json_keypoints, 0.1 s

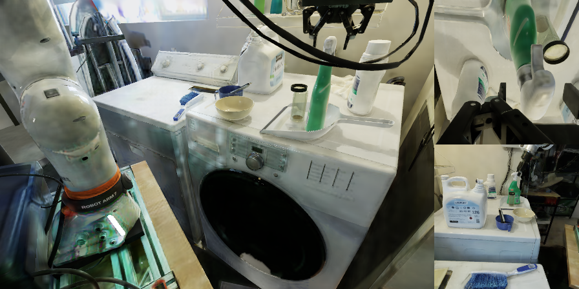R 622 -121 246, 35 22 -91, -52 85 1, 67. Camera 81 -486 357, 39 74 -56, 86 -50 -7
{"arm": {"points": [580.3, -147.4, 355.4, 644.3, -157.5, 245.5, 599.1, -83.6, 246.6]}}

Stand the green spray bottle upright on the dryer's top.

{"arm": {"points": [579.8, -145.1, 347.1, 645.6, -156.6, 238.4, 601.2, -82.3, 238.2]}}
